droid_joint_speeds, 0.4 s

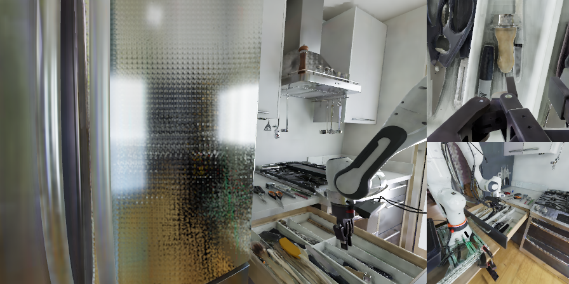R joints 9 -2 -9 -155 -5 144 -10, 364 -8 -28, -17 -5 -98, -23 97 -1, 35. Camera -46 730 429, 93 -35 -9, -35 -94 3

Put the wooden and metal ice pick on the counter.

[-0.03, 0.12, 0.00, 0.00, 0.01, 0.11, -0.03, 0.61]
